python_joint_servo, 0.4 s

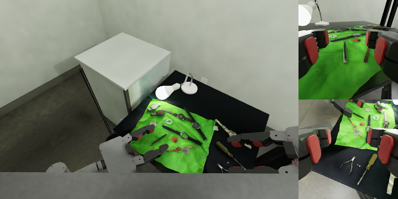R joints 63 42 54 111 -153 -50 33, 322 -323 193, 21 69 -69, 95 -32 -3, 106. L joints -64 -91 115 -99 -83 33 102, 464 -41 52, 50 -85 -16, -86 -50 -4, 106. Torso joints 474. Base. Camera 136 0 760, 64 1 -77, 1 -100 -1
right.servo_j([1.104, 0.739, 0.935, 1.936, -2.662, -0.880, 0.578])
right.gripper.move(0.106)
left.servo_j([-1.109, -1.588, 2.011, -1.734, -1.450, 0.582, 1.780])
left.gripper.move(0.106)
torso.move(0.474)
base.move(0.000, 0.000, 0.000)

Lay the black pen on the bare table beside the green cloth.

left.servo_j([-1.145, -1.611, 1.988, -1.650, -1.481, 0.594, 1.839])
left.gripper.move(0.083)
base.move(0.000, 0.000, 0.001)
